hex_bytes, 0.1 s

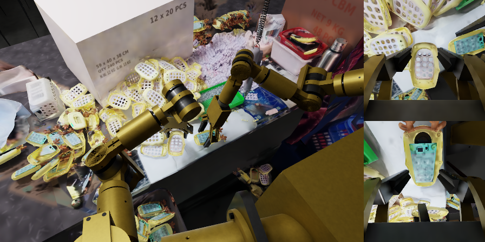R 93 891 544, -25 96 -8, 25 -1 -97, 65. L -21 851 533, 1 98 21, 100 0 -4, 58. Camera 927, 0 81 58, 100 0 0

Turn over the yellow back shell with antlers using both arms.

8D97B57218267FD7FA5698008008008008008006D5
